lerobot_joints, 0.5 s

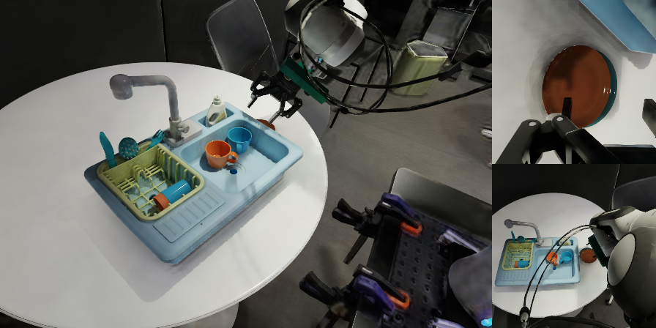R joints -51 36 25 -117 43 154 0, 589 -216 58, 40 37 -84, 82 27 51, 68. Camera 319 436 547, 29 -65 -70, -86 -49 10
{"j1.pos": -50.5, "j2.pos": 35.8, "j3.pos": 25.1, "j4.pos": -117.0, "j5.pos": 42.6, "j6.pos": 154.2, "j7.pos": -0.2, "grip.pos": 81}

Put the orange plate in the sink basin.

{"j1.pos": -64.5, "j2.pos": 32.2, "j3.pos": 35.1, "j4.pos": -128.0, "j5.pos": 62.7, "j6.pos": 161.6, "j7.pos": -30.7, "grip.pos": 81}
